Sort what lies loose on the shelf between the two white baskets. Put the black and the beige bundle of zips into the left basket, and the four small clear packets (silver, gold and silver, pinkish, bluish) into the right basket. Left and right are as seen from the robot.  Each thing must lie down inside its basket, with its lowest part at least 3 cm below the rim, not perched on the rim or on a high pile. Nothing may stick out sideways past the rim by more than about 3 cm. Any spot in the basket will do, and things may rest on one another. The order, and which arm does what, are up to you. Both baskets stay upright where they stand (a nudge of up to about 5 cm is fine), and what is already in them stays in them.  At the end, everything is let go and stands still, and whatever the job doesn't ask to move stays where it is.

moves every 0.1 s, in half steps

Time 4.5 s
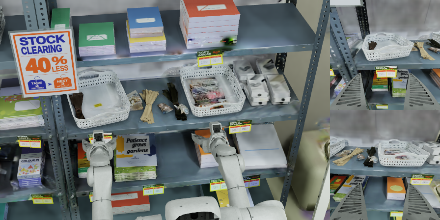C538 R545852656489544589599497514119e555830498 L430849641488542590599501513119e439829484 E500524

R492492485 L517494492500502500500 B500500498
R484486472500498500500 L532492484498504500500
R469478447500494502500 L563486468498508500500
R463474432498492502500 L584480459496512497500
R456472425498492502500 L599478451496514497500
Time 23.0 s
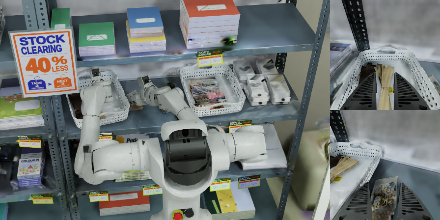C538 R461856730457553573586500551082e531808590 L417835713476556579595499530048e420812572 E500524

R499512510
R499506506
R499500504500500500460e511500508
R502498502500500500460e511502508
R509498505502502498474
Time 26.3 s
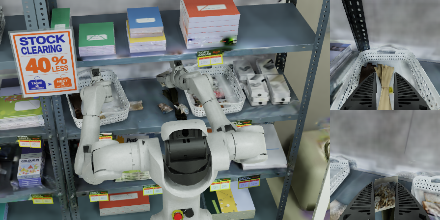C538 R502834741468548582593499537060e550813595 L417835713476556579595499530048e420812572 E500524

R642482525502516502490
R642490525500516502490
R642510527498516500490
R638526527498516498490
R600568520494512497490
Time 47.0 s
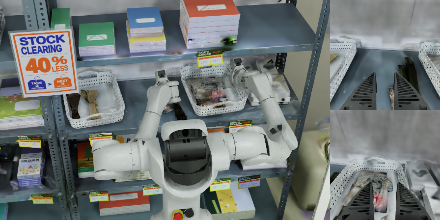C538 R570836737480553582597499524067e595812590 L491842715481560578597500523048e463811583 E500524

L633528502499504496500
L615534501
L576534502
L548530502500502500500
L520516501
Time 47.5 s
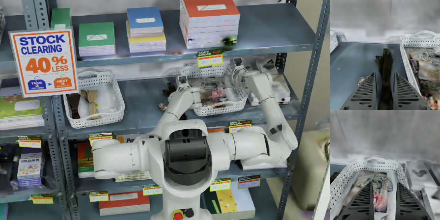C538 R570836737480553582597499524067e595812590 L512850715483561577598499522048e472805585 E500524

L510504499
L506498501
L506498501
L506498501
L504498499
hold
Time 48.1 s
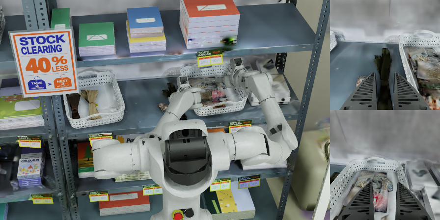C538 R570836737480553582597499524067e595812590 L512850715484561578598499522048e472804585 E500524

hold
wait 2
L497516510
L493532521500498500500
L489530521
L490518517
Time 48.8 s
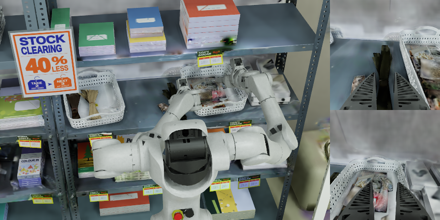C538 R570836737480553582597499524067e595812590 L512856718484562577598498522048e472802587 E500524

L492510511e492480515
L495504509e492482513
L483500508500496502460
L489498505500498502460
L494496503502498500478
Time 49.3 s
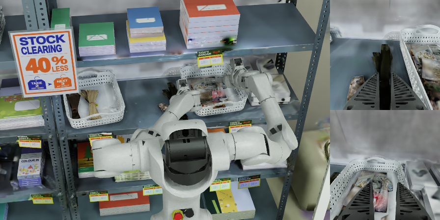C538 R570836737480553582597499524067e595812590 L512857719484561577598498522029e471799589 E500524

L494498501502498500480
L494498501500498500480
L494496501500500502480
L492486499
L492476497
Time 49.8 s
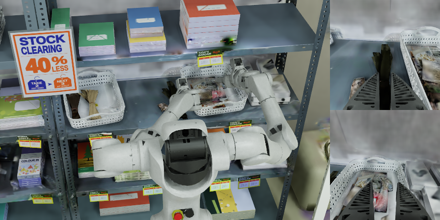C538 R570836737480553582597499524067e595812590 L511855720483561577597499522029e471800589 E500524

L489458494
L487446492
L489448492
L493456493
L497478496
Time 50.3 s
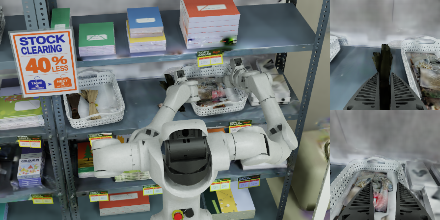C538 R570836737480553582597499524067e595812590 L509844718483561577597499522029e469801589 E500524

L500492498
hold
hold
L482496500
L464492499
L427486500500502500490
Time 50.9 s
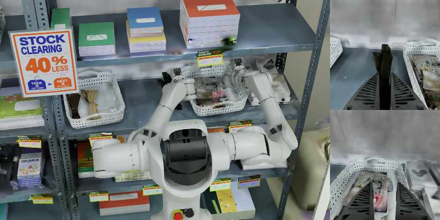C538 R570836737480553582597499524067e595812590 L504841718483561578598499522029e466802588 E500524

L401482501500504500490
L379480502502504502490
L373478501502506502490
L369478500e434526481
L365476500502504502490e436516483
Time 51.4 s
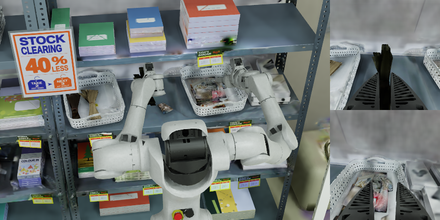C538 R570836737480553582597499524067e595812590 L474835719486560579598498518029e449809585 E500524

L373482499502506500490
L367488500502506500490
L363494500504504503490
L361498499506504503490
L371528499500504502490
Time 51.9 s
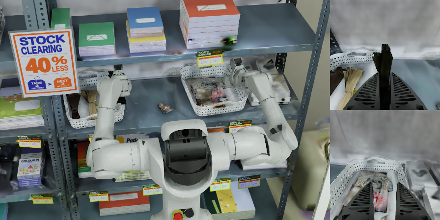C538 R570836737480553582597499524067e595812590 L443833720491557581599498513029e428809579 E500524

L377550500498502502490
L425582500492502499490
L468606500488500500490e473490490
L492590499492500501490
L494558499
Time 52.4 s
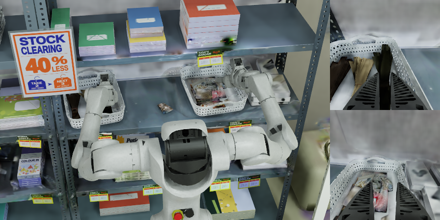C538 R570836737480553582597499524067e595812590 L431851720491562578599499512029e418807575 E500524

L496530499500500500518
L498520498498500500518
L498510498498500500516
hold
hold
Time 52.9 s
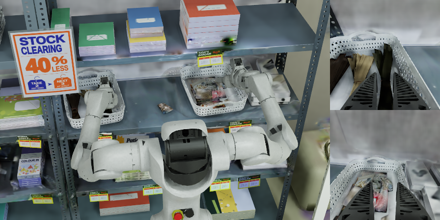C538 R570836737480553582597499524067e595812590 L430854720492562578599499512044e417808575 E500524

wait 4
R483500494500498500500 L500482500
R468500486 L500464498
R433502471500494502500 L503430490506500501500
R411504460500490502500 L506408483512500500500
R390504451500488500500 L515416450516500500525
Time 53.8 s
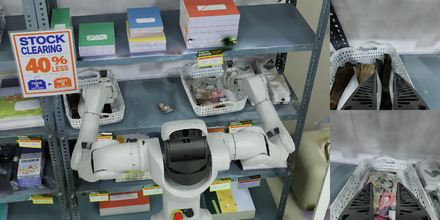C538 R557835731477553581596500528067e592815589 L431839717491557581599498512050e417809572 E500524

R382504448500490500500 L523432418518500502525
R374504445500488502496 L531464401514502502540e489558416
R371506442500486502500e465524487 L532484397510502501531e487548416
R373508442500488500500 L513492421508498503531
R376508445500488500500 L510496443504498501517
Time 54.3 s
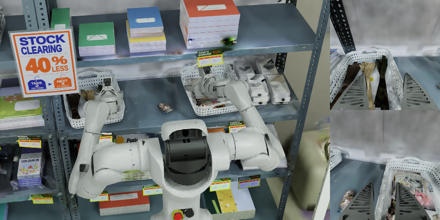C538 R528835719469553579593499536063e583821586 L436830698490548587599499512105e416820557 E500524

R375522443500488502500 L506500471502500498508
R378536445500488502500 L504502488e485496488
R395552454500490500500e487520474 Le482488496
R414558462502492500500e496518473 L496500497
R451552477
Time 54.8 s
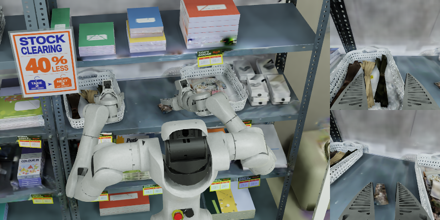C538 R503846708462552576589500545063e577826581 L437830695491547588599499511109e414821554 E500524

R474546486
R489526494
R494512497 Le492492501
Le492492501
R498502498
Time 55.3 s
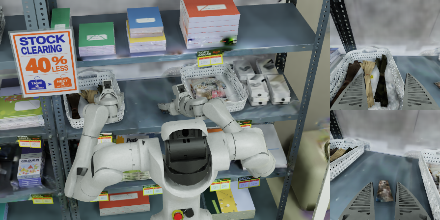C538 R501850707462552576589500545063e576828578 L437830695491547588599498512109e413820553 E500524

R496502497
R496502497
hold
hold
hold
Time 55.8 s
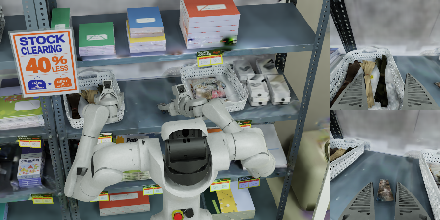C538 R500850706462552576589500545063e576828578 L437830695491547588599498512109e413820553 E500524

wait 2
R497518506
R492536511500502500500
R494536511
R495526509
R497516508
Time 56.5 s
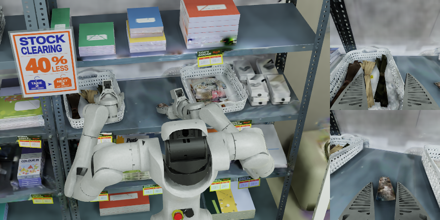C538 R499857708462552577590500544063e575829577 L437830695491547588599498512109e413820553 E500524

R497508506
R499500504500500500460
R499496504500500500460
R500496502500500500470
R500498502500500500470
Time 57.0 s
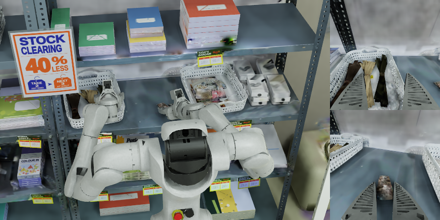C538 R498858709463552577590500544047e575829577 L437830695491547588599498512109e413820553 E500524

R500498502500500500470
R504486503
R504476503
R509452505
R513436508
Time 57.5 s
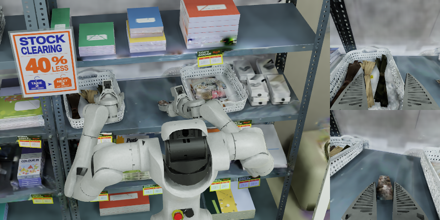C538 R500853709463553576590500544047e575828579 L437830695491547588599498512109e413820553 E500524

R513436508
R509446505
R506468503
R502486502
R500496500
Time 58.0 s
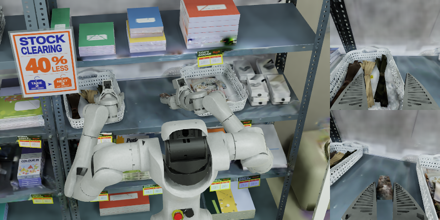C538 R501845710463552577590500544047e574825583 L437830695491547588599498512109e413820553 E500524

hold
hold
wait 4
R515486506
R529472510498502500490
R566460523498506498490
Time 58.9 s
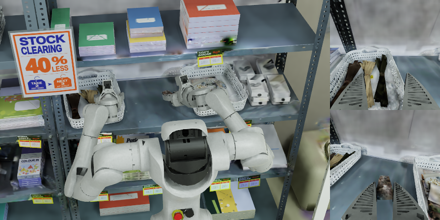C538 R506841712463553576590501543047e576824585 L437830695491547588599498512109e413820553 E500524

R592454533498510498490
R619470542496512497490
R629492546496512497490e570464520
R637508547497512496490e577464512
R644510552497514496490
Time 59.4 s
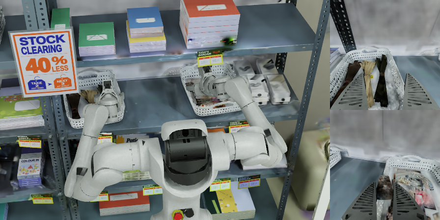C538 R534837722471556578594501534047e587817589 L437830695491547588599498512109e413820553 E500524

R639526549494514497490
R638536551496516497490
R627550545499514496490
R612558539499510496490
R577558525496506497490
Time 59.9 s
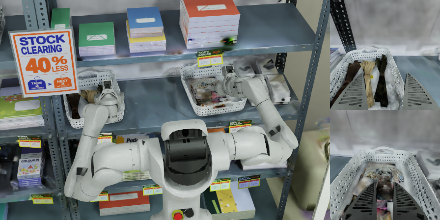C538 R563847732480559578597500525046e596813589 L437830695491547588599498512109e413820553 E500524

R554548515
R525526509500500498518
R512514504500500498518
R504506501500500498517
R504504501
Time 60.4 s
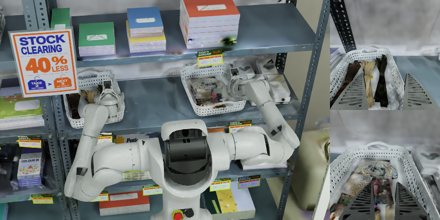C538 R568851734480560578597501524062e597812588 L437830695491547588599498512109e413820553 E500524

R502504500
R502504500
R502504498
hold
hold
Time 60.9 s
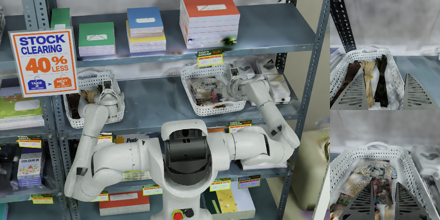C538 R568852734481559578597500524062e598812588 L437830695491547588599498512109e413820553 E500524

hold
hold
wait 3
R500478500
R500458500
R504418484508500503507
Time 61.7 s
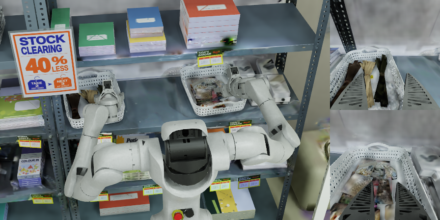C538 R568846733481559579597499524064e599812587 L437830695491547588599498512109e413820553 E500524

R509392467513500506507
R514424425516500504533
R516458395514500502530
R511494405508498501529
R506506428504498501516
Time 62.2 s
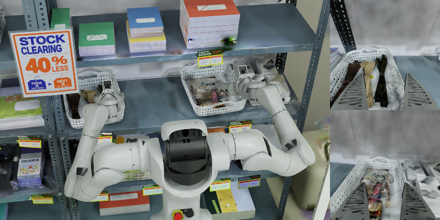C538 R572830717479548585597499524105e609816573 L437830695491547588599498512109e413820553 E500524

R503506462502500502509
R500506484e496510487
hold
hold
R504498501
